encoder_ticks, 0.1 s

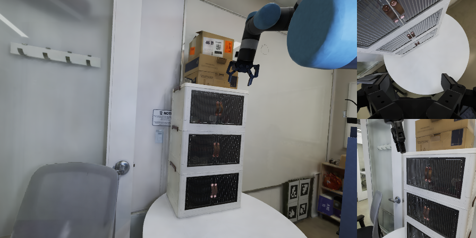R joints -206 -92 120 -133 -84 7, 512 -73 807, 27 -1 -96, -53 -84 -14, 85. Camera -68 461 628, 94 -35 -3, -35 -94 6
-300,1004,3415,533,1097,2133,85

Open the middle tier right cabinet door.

-319,1157,3441,277,1142,2068,85
